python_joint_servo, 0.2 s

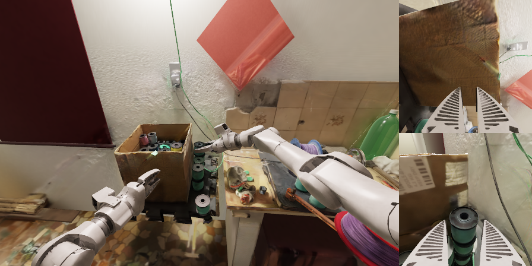R joints -16 -14 -39 -42 19 -19 43, 650 19 136, 52 70 -49, 80 -60 0, 79. L joints 109 18 -12 -135 -109 15 16, 366 198 182, 93 -31 -18, 14 -14 98, 31. Base. Camera -118 27 614, 89 0 -45, 0 -100 0
right.servo_j([-0.271, -0.243, -0.675, -0.736, 0.331, -0.335, 0.744])
right.gripper.move(0.079)
left.servo_j([1.899, 0.318, -0.213, -2.347, -1.895, 0.268, 0.275])
left.gripper.move(0.031)
base.move(0.000, 0.000, 0.000)

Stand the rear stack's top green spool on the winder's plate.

right.servo_j([-0.271, -0.242, -0.675, -0.734, 0.331, -0.335, 0.745])
right.gripper.move(0.078)
left.gripper.move(0.032)
